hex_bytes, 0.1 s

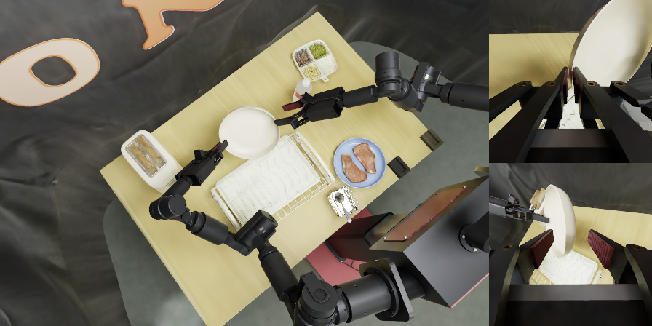R 108 1134 401, -71 70 6, 41 34 85, 61. L -94 1238 330, 46 56 69, 81 -59 -6, 8. Camera 1475, -1 98 21, 100 1 0

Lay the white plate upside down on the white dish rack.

8167F383E823805800474800800800800800800FFF
